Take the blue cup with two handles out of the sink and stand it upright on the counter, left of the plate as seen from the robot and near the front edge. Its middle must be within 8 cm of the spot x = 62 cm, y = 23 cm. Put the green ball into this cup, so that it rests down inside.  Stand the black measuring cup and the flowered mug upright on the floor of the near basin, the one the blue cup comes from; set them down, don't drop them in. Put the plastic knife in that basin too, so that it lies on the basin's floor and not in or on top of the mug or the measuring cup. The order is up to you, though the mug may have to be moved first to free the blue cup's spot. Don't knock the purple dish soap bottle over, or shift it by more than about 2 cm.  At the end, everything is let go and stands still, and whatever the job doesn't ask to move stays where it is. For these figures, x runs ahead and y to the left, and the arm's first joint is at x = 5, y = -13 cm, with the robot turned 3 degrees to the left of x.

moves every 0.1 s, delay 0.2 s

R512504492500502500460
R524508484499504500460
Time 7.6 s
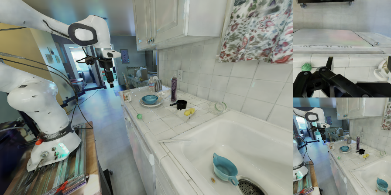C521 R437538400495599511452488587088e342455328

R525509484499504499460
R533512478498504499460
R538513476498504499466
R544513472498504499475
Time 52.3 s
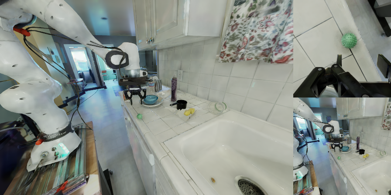C521 R478568388501600498400501503061e380445353

R508511496502498501500
R508511496502497501500
R508511496502497501500
R507509498502498500500
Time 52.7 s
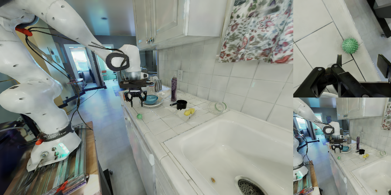C521 R479571385500600498400500503061e382445353

R506507500
R506505502502498500500
R505504502502497500500
R505504502502497500500
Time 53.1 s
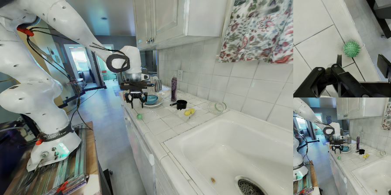C521 R479572384500600498400500503061e383445353

R505504502
R504503502
R503501502
R502500502
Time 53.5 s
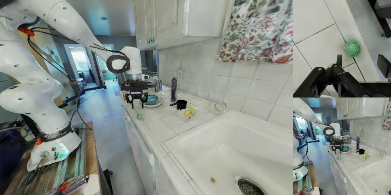C521 R480573384500600500400500501061e384445353

R502498502
R502498502
R501498501
hold
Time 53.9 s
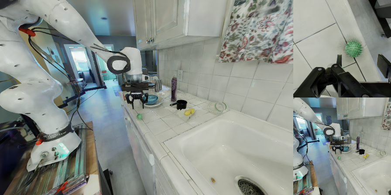C521 R481574384500600500400500501061e385445354

hold
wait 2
R499511499
R499523499
R500534499
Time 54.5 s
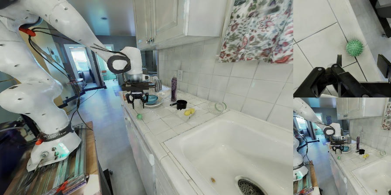C521 R481573385501600500400501501061e385445354

R501542498
R501539498
R500533498
R500521499500500499492
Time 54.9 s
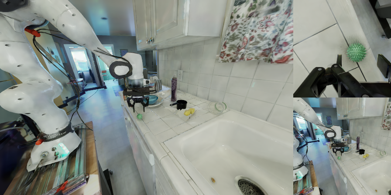C521 R481582384499600500400499501061e391446356

R500512499500500499492
R500505499500500499460
R500501499501500498460
R501499499501500498460
